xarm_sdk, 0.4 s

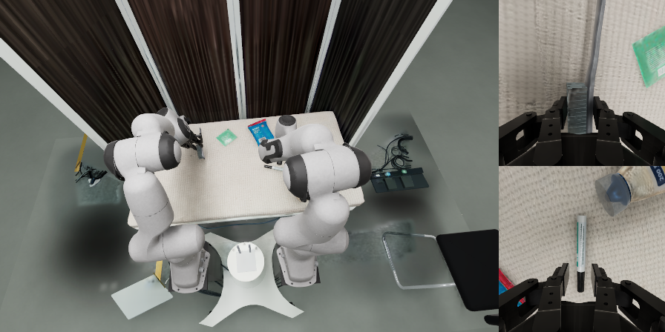R 438 -211 109, 0 0 -100, -96 27 0, 27. L 577 231 65, 6 -29 -96, 20 -93 30, 30. Camera -180 -47 1235, 47 0 -89, -5 -100 -2
right.set_servo_cartesian([437.6, -211.3, 108.8, 180.0, -0.1, -105.9])
right.set_gripper_position(271)
left.set_servo_cartesian([577.0, 230.6, 64.6, 162.8, 0.2, 12.0])
left.set_gripper_position(296)

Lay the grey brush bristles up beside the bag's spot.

right.set_servo_cartesian([437.7, -211.3, 108.9, 180.0, -0.1, -105.9])
right.set_gripper_position(270)
left.set_servo_cartesian([575.1, 231.2, 76.2, 163.0, 0.3, 11.9])
left.set_gripper_position(4)
